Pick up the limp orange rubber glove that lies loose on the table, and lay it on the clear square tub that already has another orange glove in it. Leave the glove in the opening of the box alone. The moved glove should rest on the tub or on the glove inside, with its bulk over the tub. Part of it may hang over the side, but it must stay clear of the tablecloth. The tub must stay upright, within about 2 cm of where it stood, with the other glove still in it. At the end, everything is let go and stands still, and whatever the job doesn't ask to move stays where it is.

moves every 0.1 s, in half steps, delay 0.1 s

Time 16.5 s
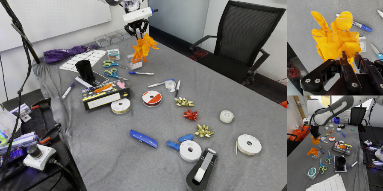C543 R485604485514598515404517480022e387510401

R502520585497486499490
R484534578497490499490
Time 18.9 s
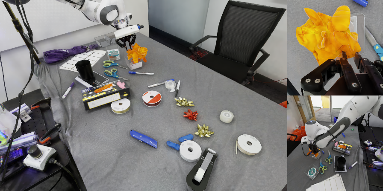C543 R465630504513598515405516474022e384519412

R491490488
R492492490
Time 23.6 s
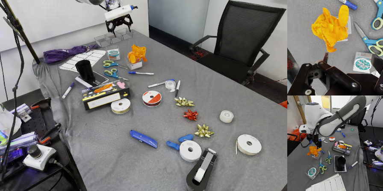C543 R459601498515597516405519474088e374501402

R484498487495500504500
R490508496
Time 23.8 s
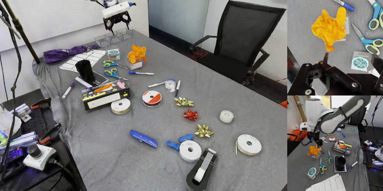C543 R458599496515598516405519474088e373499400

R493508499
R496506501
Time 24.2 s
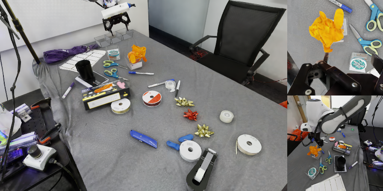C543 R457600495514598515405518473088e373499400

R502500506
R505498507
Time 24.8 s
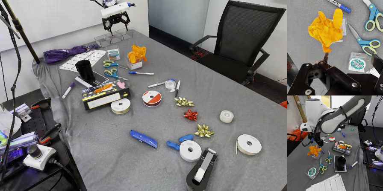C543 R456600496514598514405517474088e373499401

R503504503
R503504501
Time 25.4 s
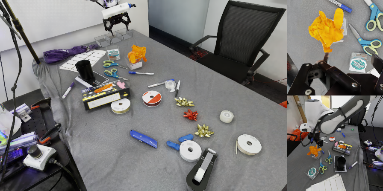C543 R457601496514598514405517474088e374499401

hold
hold
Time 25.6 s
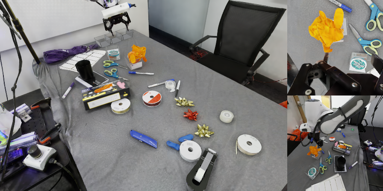C543 R457601496514598514405517474088e374499401

hold
hold
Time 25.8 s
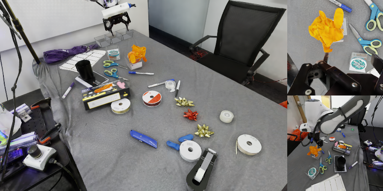C543 R457601496514598514405517474088e374499401

hold
hold
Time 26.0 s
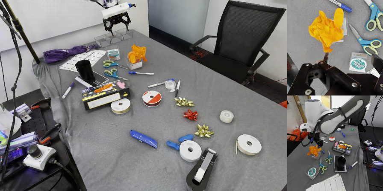C543 R457601496514598514405517474088e374499401

hold
hold
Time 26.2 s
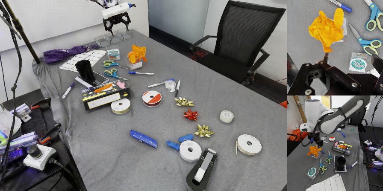C543 R457601496514598514405517474088e374499401

hold
hold
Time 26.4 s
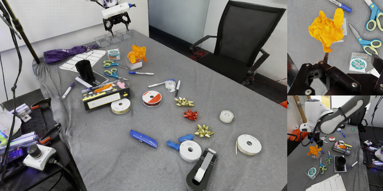C543 R457601496514598514405517474088e374499401

done
